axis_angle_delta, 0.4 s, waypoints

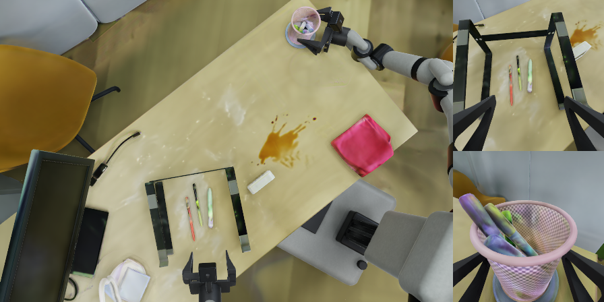R 510 -466 56, 97 17 -17, 18 -98 1, 89. L 438 275 177, 41 -65 -64, -85 -53 -1, 89. Camera 502 70 1200, 3 -6 -100, -88 -48 0

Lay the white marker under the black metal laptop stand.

right position: -5.3 -1.1 0.8; rotation: -0.97 0.16 0.20 0.2; gripper: 9.0
left position: 0.0 0.0 0.0; rotation: 0.42 -0.80 0.44 0.1; gripper: 9.0
